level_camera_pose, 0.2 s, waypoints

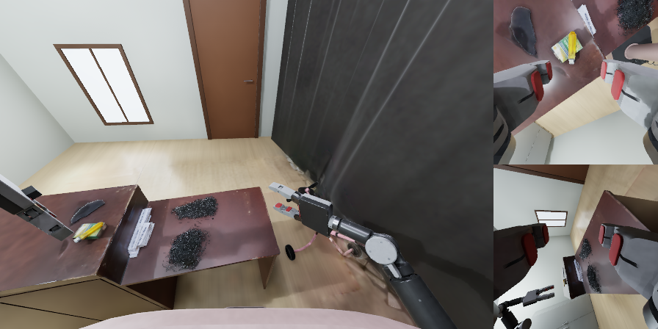R 136 625 478, -65 34 68, 23 94 -25, 106. L -663 537 278, 0 100 -1, 86 -1 -51, 106. Base. Head 0 41. Camera 853, 0 66 75, 100 0 0
R534656369435534568523594475106 L334634319500600499586499449106 B500500500 E500500

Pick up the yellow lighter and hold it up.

B509497498
